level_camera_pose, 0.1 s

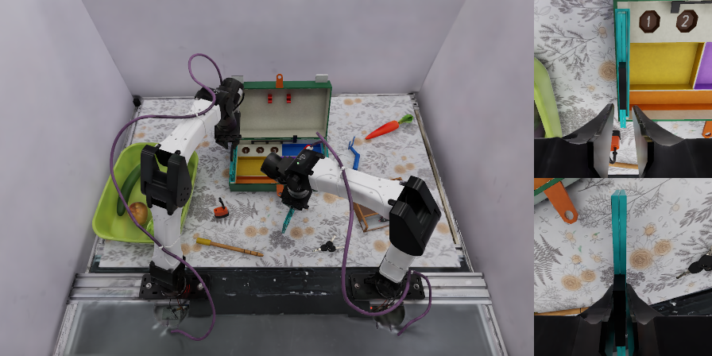R 58 845 418, 9 94 33, 91 6 -42, 7. L -140 830 627, -1 94 34, 100 1 -2, 20. Camera 972, -2 86 52, 100 3 0
R515711354509594533591506458007 L465707407499594534600501498020

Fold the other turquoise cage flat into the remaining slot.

R521706361510595530594500467000 L465707407499594534600502498020
